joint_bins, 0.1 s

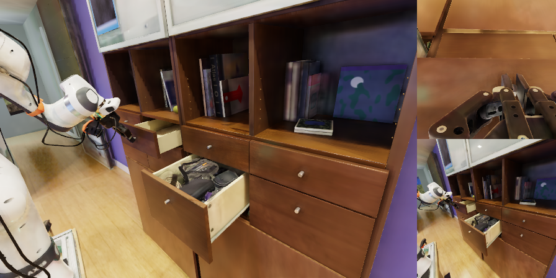R joints 9 -19 34 -149 -23 157 56, 402 330 -75, 52 6 -86, -13 99 -2, 13. Camera 166 -613 238, 55 76 -35, 79 -61 -8

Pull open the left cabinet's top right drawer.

133 122 127 124 132 126 128 1
